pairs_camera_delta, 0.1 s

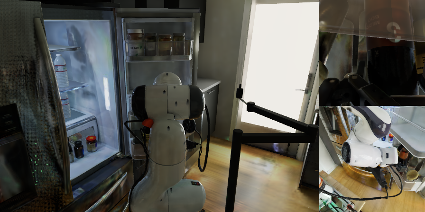R 47 173 1325, -25 25 93, -95 11 -29, 75. Camera 789, 0 -94 -34

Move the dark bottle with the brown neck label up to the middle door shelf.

position x=+1 y=+2 z=+6 rotation rx=-0.4 ry=+0.4 rz=+0.0 grip=-41
